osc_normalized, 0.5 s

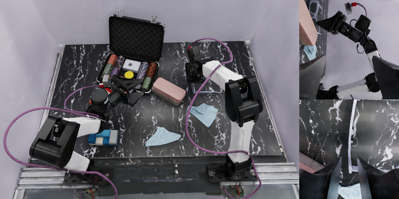R 446 -187 64, 47 -2 -88, 6 -100 6, 32. L 328 78 200, 72 -70 -4, 7 2 100, 86. Camera -180 29 965, 50 1 -86, -2 -100 -2

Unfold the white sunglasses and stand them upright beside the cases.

[0.004, 0.005, 0.359, 0.000, -0.001, 0.013, -0.90, 0.000, 0.000, 0.000, 0.000, 0.000, 0.000, -1.00]
